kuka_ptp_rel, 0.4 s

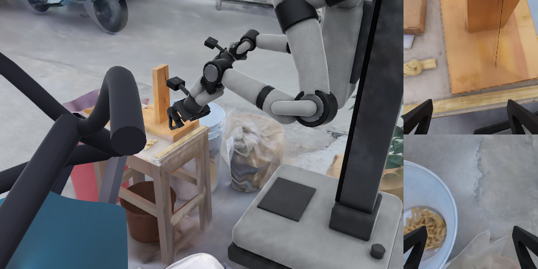R joints 6 15 -1 -98 -1 40 0, 585 -274 51, 73 -12 -67, 4 -98 22, 89. L joints 28 30 2 -138 11 66 -10, 428 208 71, 54 -15 -83, -27 -96 0, 77. Torso joints 398. Base. Camera -201 1161 691, 44 -75 -50, -86 -50 0

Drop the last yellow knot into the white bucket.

L: PTP_REL {A1 -8.60, A2 -10.56, A3 4.86, A4 9.66, A5 4.43, A6 12.82, A7 8.87}
L: GRIP(77.2)
SET_base({forward 0.0, left 0.0, turn_left 0.06})
